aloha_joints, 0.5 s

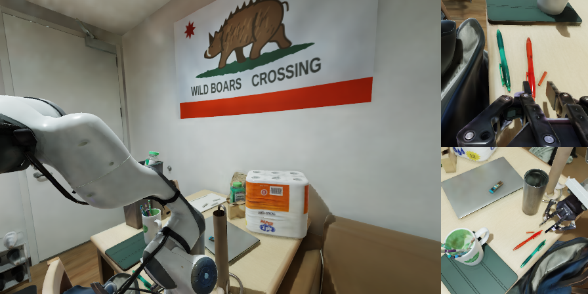R joints -44 41 16 -116 48 122 21, 513 -87 45, 15 79 -59, 99 -9 13, 28. Camera 224 -624 575, 74 66 -11, 67 -75 -2
[-0.771, 0.707, 0.273, -2.022, 0.836, 2.136, 0.362, 0.31]

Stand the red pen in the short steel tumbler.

[-0.761, 0.722, 0.293, -2.064, 0.894, 2.233, 0.310, 0.32]
